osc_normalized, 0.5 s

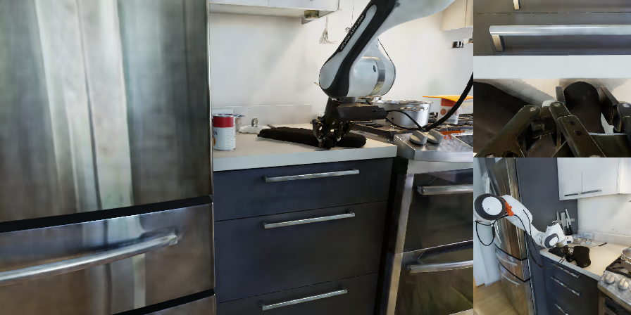R 737 -129 20, 40 -11 -91, 23 97 -2, 41. Camera 13 559 214, 87 -43 -24, -44 -90 0

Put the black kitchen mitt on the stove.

[0.000, -0.003, -0.001, 0.002, -0.001, -0.001, 1.00]
